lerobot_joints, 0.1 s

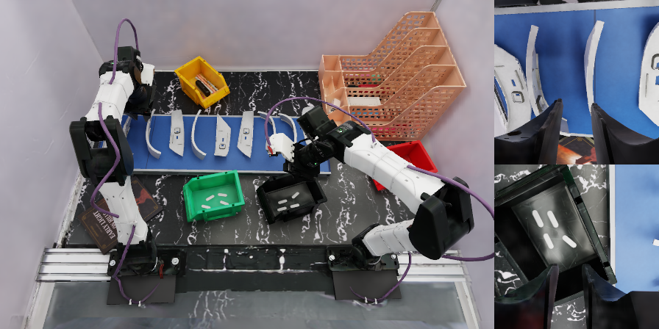R joints 34 77 60 -52 -21 -46, 210 -120 140, 9 48 -87, 99 -11 4, 22. L joints 4 115 102 -57 -6 11, 434 352 126, 35 12 -93, -7 -99 -15, 27. Camera -203 36 946, 49 -2 -87, -2 -100 1
{"right_j1.pos": 33.7, "right_j2.pos": 76.9, "right_j3.pos": 60.1, "right_j4.pos": -52.0, "right_j5.pos": -21.2, "right_j6.pos": -45.5, "right_grip.pos": 25, "left_j1.pos": 3.5, "left_j2.pos": 115.3, "left_j3.pos": 102.5, "left_j4.pos": -56.7, "left_j5.pos": -5.7, "left_j6.pos": 10.6, "left_grip.pos": 31}

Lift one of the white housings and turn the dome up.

{"right_j1.pos": 38.5, "right_j2.pos": 80.4, "right_j3.pos": 63.0, "right_j4.pos": -55.8, "right_j5.pos": -23.7, "right_j6.pos": -54.0, "right_grip.pos": 23, "left_j1.pos": 3.5, "left_j2.pos": 115.3, "left_j3.pos": 102.5, "left_j4.pos": -56.7, "left_j5.pos": -5.7, "left_j6.pos": 10.6, "left_grip.pos": 30}
